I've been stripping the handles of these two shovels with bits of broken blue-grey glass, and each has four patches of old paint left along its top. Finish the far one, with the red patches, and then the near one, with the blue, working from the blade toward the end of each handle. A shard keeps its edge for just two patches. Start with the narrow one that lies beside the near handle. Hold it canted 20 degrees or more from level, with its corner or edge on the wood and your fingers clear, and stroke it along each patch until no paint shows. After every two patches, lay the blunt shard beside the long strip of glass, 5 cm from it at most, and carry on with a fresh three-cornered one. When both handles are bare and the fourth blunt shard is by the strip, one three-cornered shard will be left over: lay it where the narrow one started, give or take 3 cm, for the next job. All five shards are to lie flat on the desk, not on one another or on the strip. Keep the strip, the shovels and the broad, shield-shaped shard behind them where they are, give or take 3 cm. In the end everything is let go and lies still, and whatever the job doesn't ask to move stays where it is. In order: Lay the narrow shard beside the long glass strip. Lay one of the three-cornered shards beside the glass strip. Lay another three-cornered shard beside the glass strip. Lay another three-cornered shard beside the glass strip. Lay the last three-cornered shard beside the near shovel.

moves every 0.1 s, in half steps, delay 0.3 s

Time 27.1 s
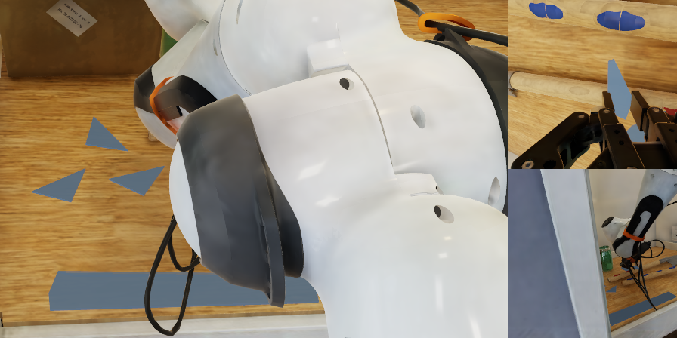C550 R539710439548585520413549503024e528594324

R467478403480452527490
R470480404482452529490
R470484404484452528490
R472488408486452530490
R473494410490452529490
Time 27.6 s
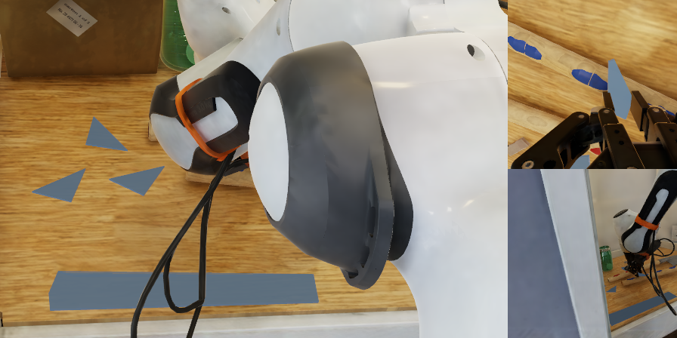C550 R533712421528595513410531470024e538581319

R477496417492456527490
R484492438497466521490
R490496455500474516490
R491498469503480512490
R493500477504482509490
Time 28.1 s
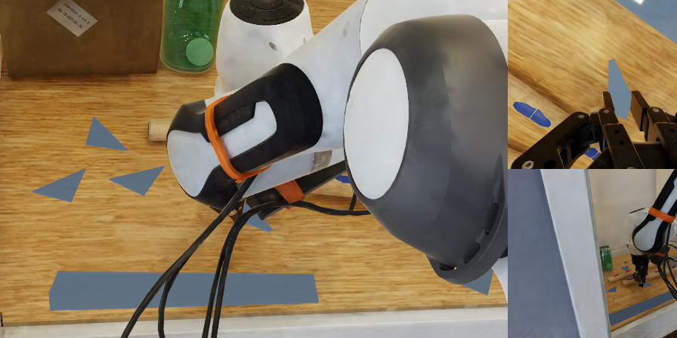C550 R527716404507600505419509442024e548575315

R494500483504486509490
R496498491504488507490
R497498497506492507490
R499494502505494505490
R498498509507496504490
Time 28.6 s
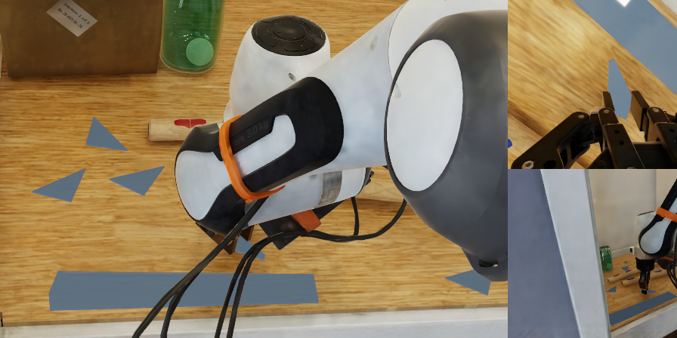C550 R525720396499600502428500431024e552574314

R498500511507498503490
R499504515507500503490
R501504514507500503490
R504498516506500501490
R504496518506500501490
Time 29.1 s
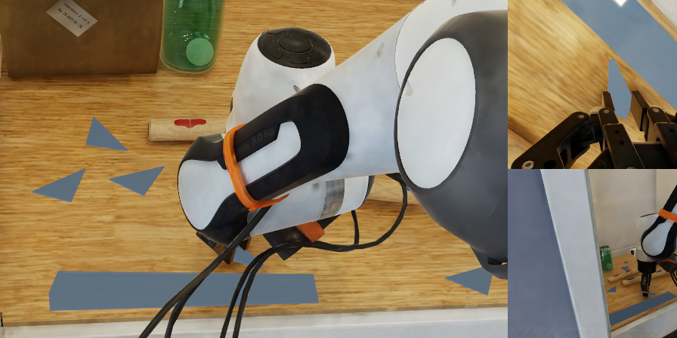C550 R524722393496600501431498428024e554575315

R504496516506500501490
R504496518506500501490
R504496518506500501490
R506496515
R507496511
R504496507
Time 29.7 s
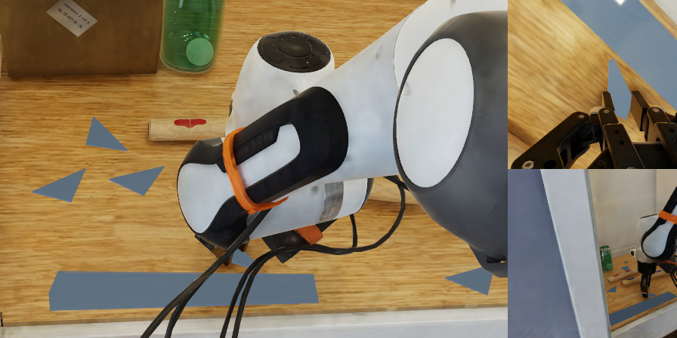C550 R523722394495600502431498428024e554575315

R501494504
R500496502
R500496502
R500496502
R500496502
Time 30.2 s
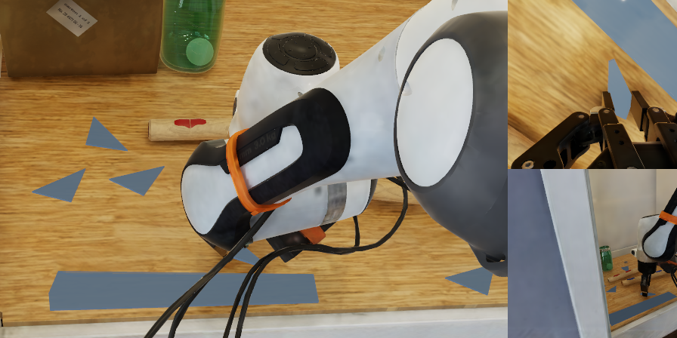C550 R524722395495600504430499428024e554575315

hold
hold
hold
hold
hold
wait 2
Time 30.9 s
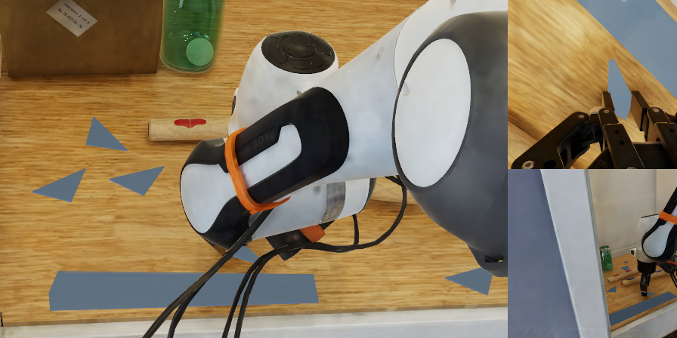C550 R524722396495600504431500428024e554575315

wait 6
R501500496500500500515
R501498496500500500515
R499498496500500500515
R499500496500500500508
R499500496
R499500496
R499500496
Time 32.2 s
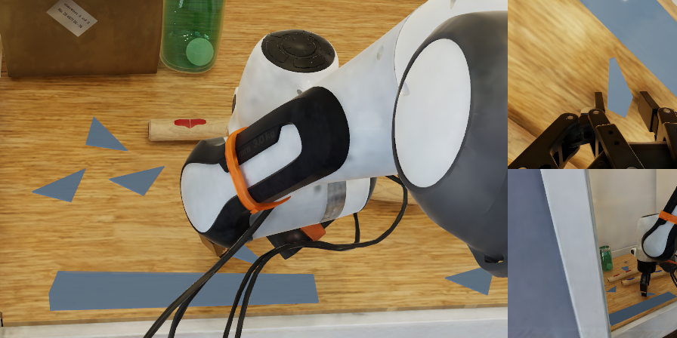C550 R524722396495600505431500428039e554575315

hold
hold
hold
hold
hold
R500482500
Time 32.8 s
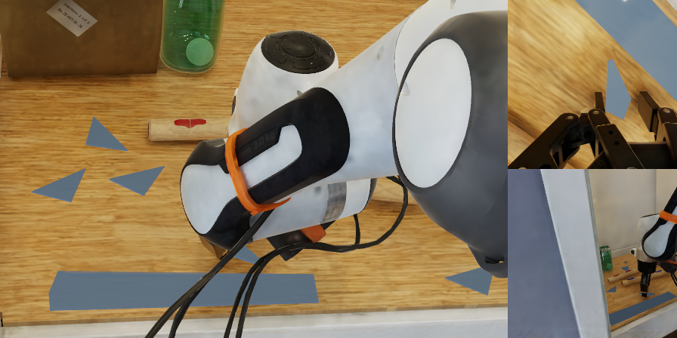C550 R524722395495600504431500428039e554575315

R500464500
R488444509500488500500
R473430517498474499500
R460440524498460499520
R454454533498454499520
R452476540498450500517
R453492546498448500508
R452504550498446500500
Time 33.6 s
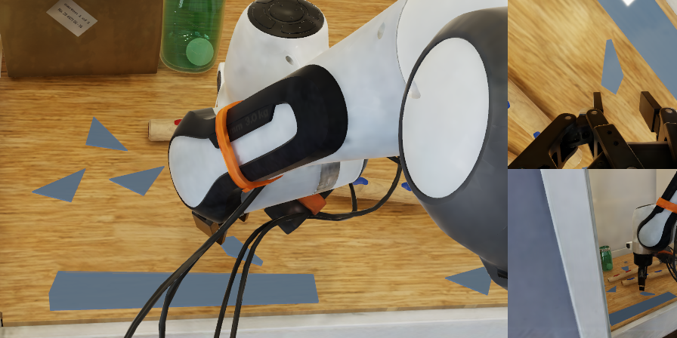C550 R521712397497600504440502420046e553571312

R449512553498446500500
R447520555496446501500
R446524558496446501500
R442528559496444501500
R440532561497444503500
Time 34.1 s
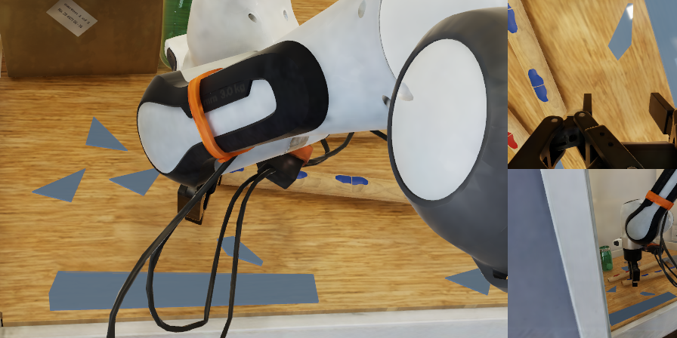C550 R513707401499600503466503406059e552572312

R440536559497446503500
R442538559497446503500
R444544558497448503500
R447546555497454503500
R456544549497462503500
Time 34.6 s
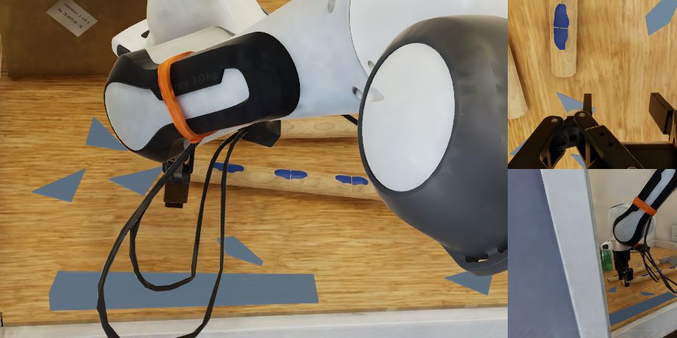C550 R504709409501600502503502400059e550580319

R464546541497472505500
R473544535497478505500
R480542529497484505500
R484538526497488505500
R483536524497490505500
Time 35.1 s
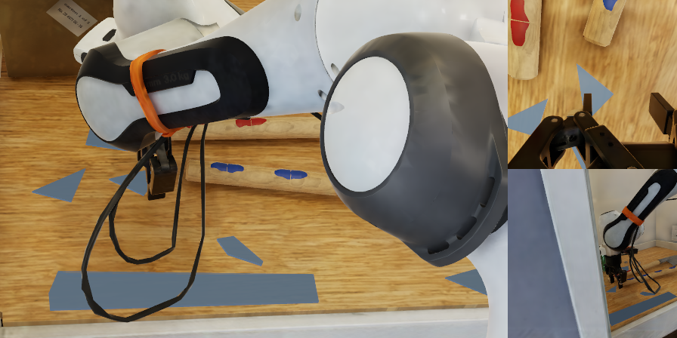C550 R497714414502600501527501404059e547588324

R483534523497490505500
R483534523497490505500
R484530520499492504500
R488524519499494504500
R490520517499496504500
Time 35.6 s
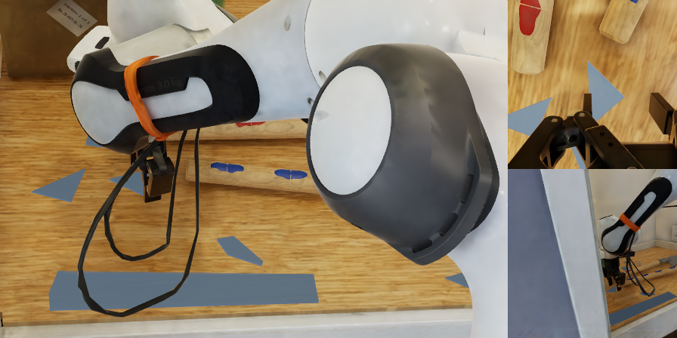C550 R495718416502600501535500406059e546593327

R491518516
R493516514
R493516514
R492516510
R494512508
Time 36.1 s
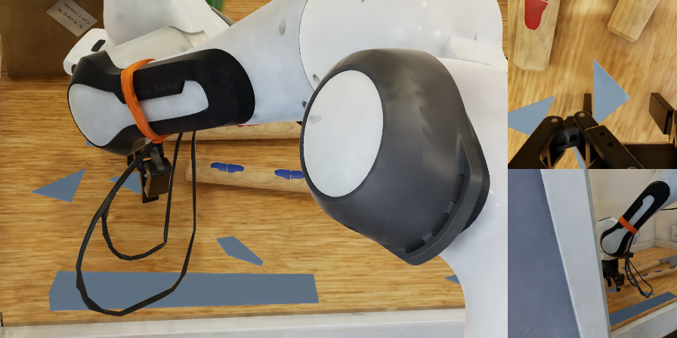C550 R494720417502600501537500407059e545595328

R495508503
R499502502
hold
R501494498
R501494498
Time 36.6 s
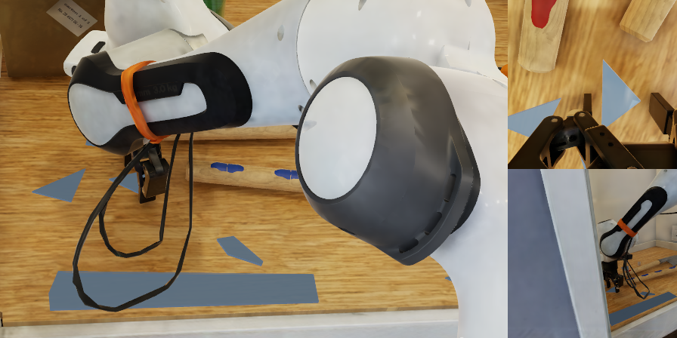C550 R493722418501600500538500408059e545598329

R503496495
R503498495
R503498495
R503498495
R501498496
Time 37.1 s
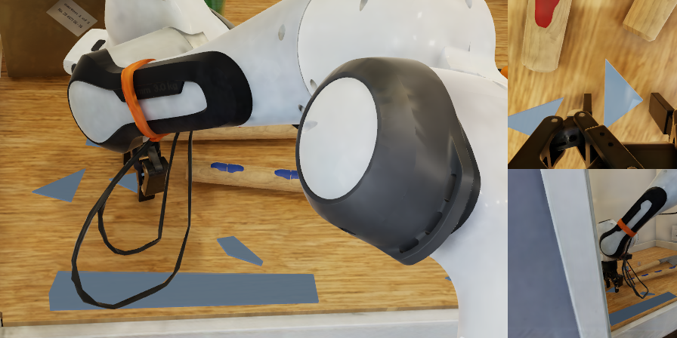C550 R493722419500600500538500408059e546598329

R501498496
R501498496
R501498496
R501498496
R501498496
R501496498
R501496498
R502496500
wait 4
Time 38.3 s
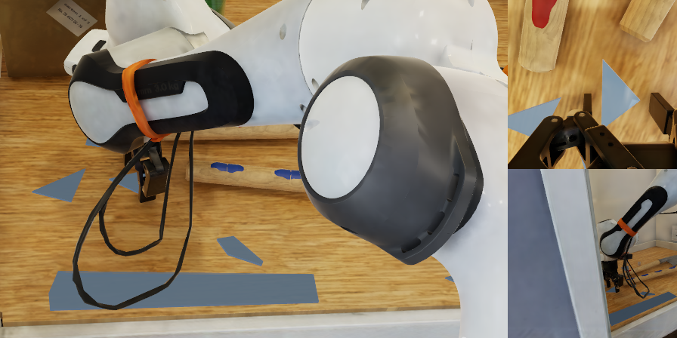C550 R493722418500600500538500408059e546598329

hold
R498506500
R498512500
R498516500
R499520502
R499522504
R499524506
R498526509
R496528511
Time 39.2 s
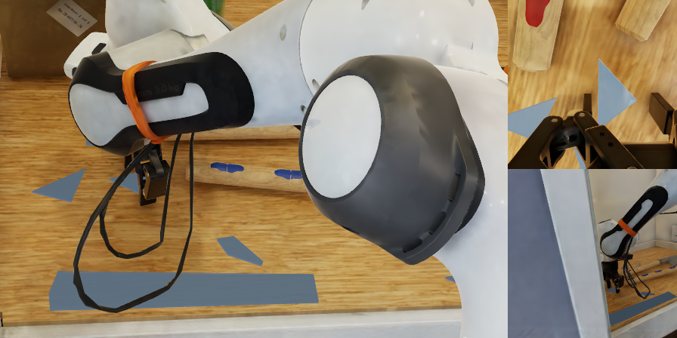C550 R494722417501600499538499408059e546597329

R497530513
R495530514
R500500500500500500500
hold
hold
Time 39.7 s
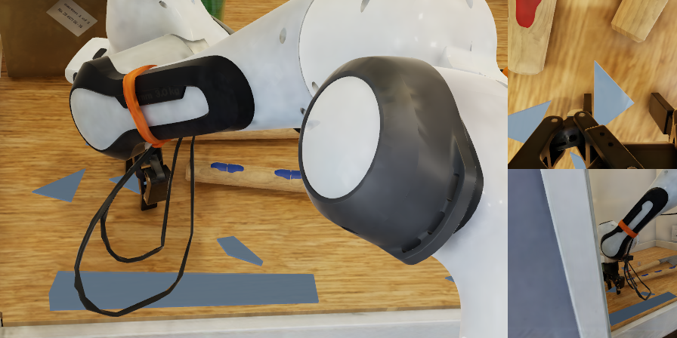C550 R494724417501600498538498408059e546598329

hold
R500500500500500500460
R500500500500500500460
R500502500500500500460
R500504498500500500460
R501506496498500500462
R501506496498500500463
R501506498500500500463
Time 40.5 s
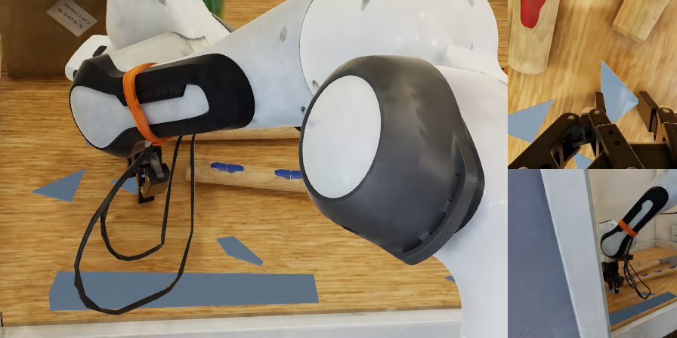C550 R494723417501600499538499408038e546597329

R501506498
R501506498
R501506498
R501506498
R501490498
R501474498
R512458507503514497490
R523442519507530494490
R534438531512544491490
R541442536514554489490
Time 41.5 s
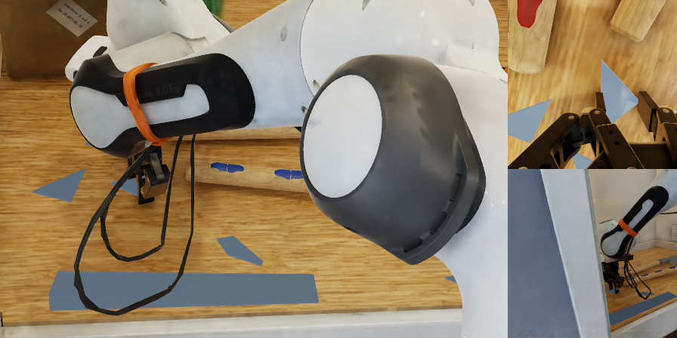C550 R494723416501600498538498408037e546597329

R542450538516556488490
R538456538518558488490
R534460539520558489490
R530462542522558491490
R529462545525558492490
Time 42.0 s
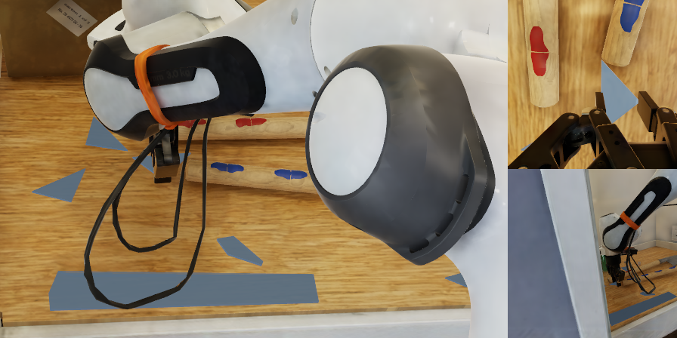C550 R501716421505600503513502401037e546592327

R529464547527556494490
R531466546528556496490
R531468546528556496490
R531468546530556495490
R529468547530554495490
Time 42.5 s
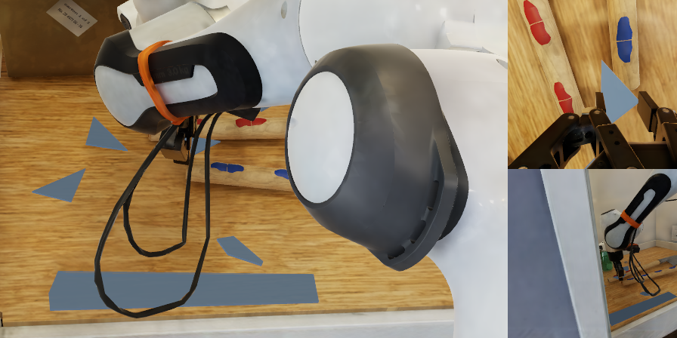C550 R508712426512599509482510402037e543590325

R530468549532552497490
R528468549532552497490
R530470549533552499490
R528472549533552499490
R528472549533552501490
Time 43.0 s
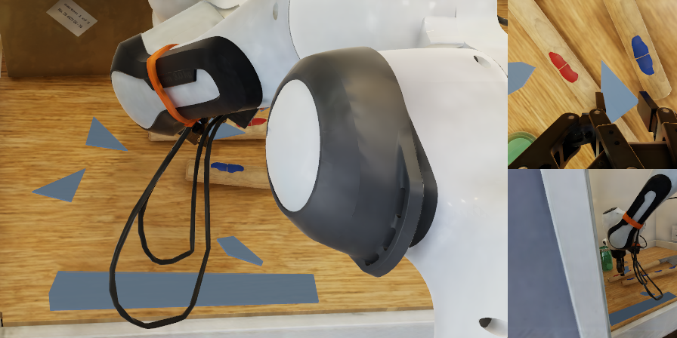C550 R516709433518597517448524418037e540588324

R526472549535550500490
R524474552535550500490
R522474552535548502490
R521478555536548504490
R521480557538548504490
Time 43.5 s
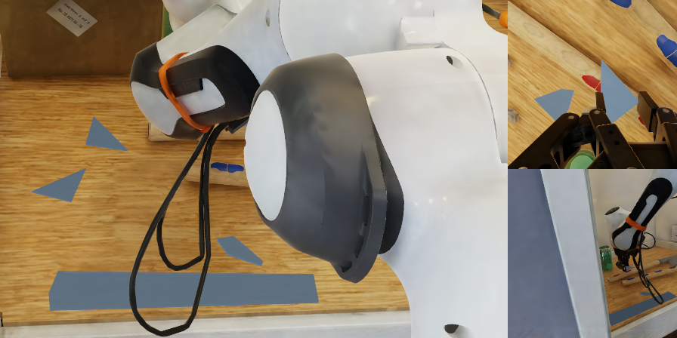C550 R524707438525594524424535444037e537588323

R521486557538546504490
R518492559538546505490
R516500560538544505490
R515506562541544507490
R510516561538536505490
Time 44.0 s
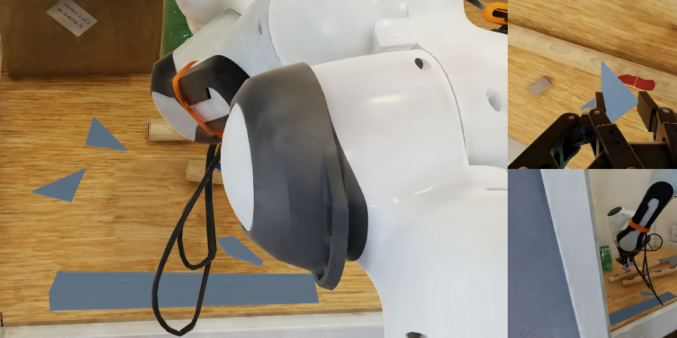C550 R532704444532590531411539478037e535588323

R503524557532528505490
R495526550527520502490
R485524541520512499490
R477520534516504498490
R471516527512500497490
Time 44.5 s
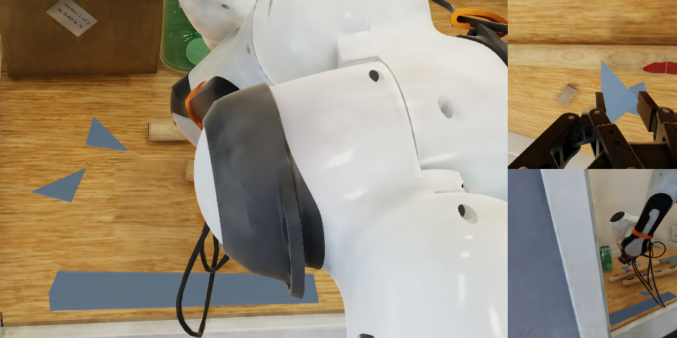C550 R539707449537585537407536509037e531592324

R473510525510498498490
R475510524510496498490
R475510524510496498490
R474510522510496498490
R474508522510496498490
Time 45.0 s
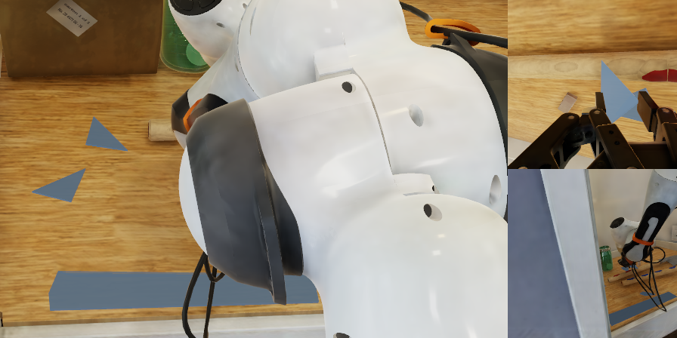C550 R539711449538584538408535515037e530596326

R474504522510496498490
R477502524510496498490
R477502524508496498490
R477502524508496498490
R476502522508496498490
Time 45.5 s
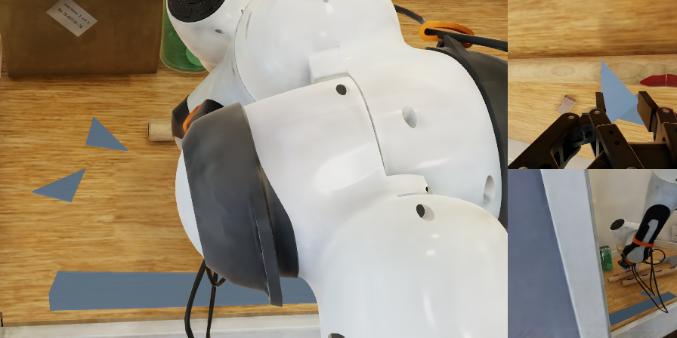C550 R539712449538584539408535516037e529597326

R478502521508496498490
R481502517506496499490
R486504511
R491504506
R495504503
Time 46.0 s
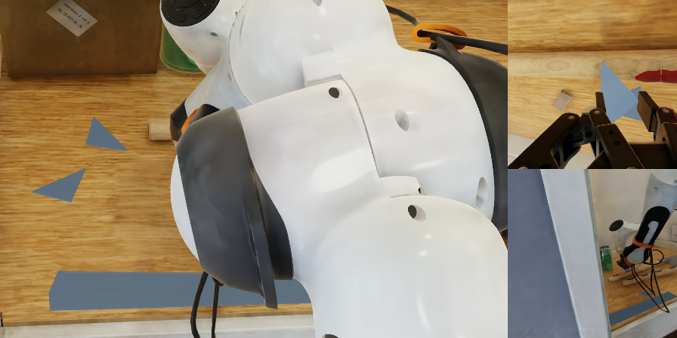C550 R538712450539583541408535515037e528597326

R496504501
R498506499
R498506499
R500506498
R487506497
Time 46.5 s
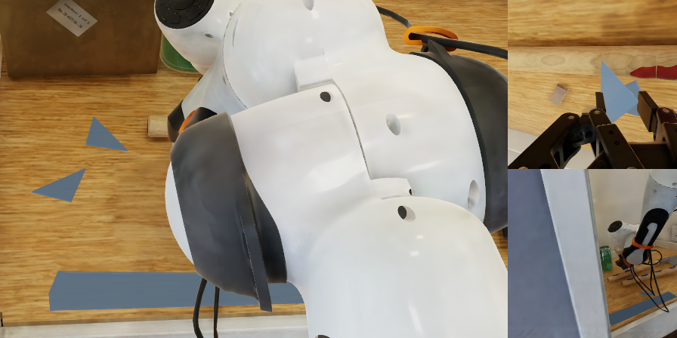C550 R536712452539582543408536515037e527599326

R476508495
R457508493
R442510489
R431510487
R432510483
R453510482496504501490
R461508480494506499490
R469508481494506499490
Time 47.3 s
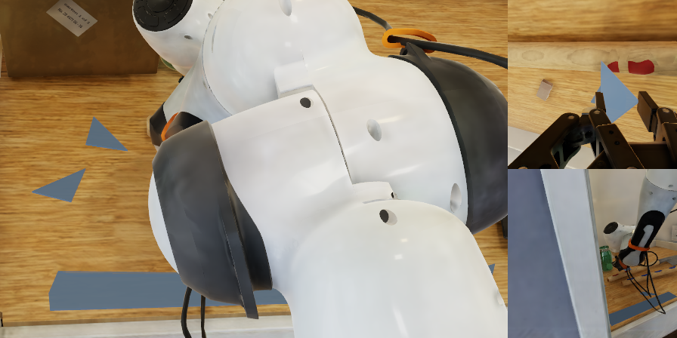C550 R529712453537581545407535514038e525600326

R469508481494506501490
R473508482494506501490
R477508481492506502490
R479508480492506502490
R477508481492506502490
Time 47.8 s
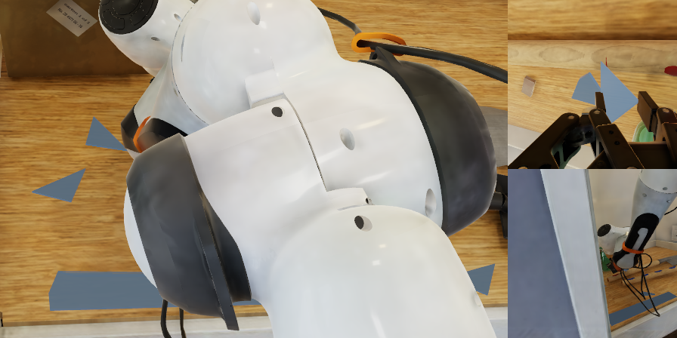C550 R521712452538580546408535514037e522601325

R477508479492506502490
R477508479492506502490
R481508480492506502490
R487508480492506502490
R494508481492506502490
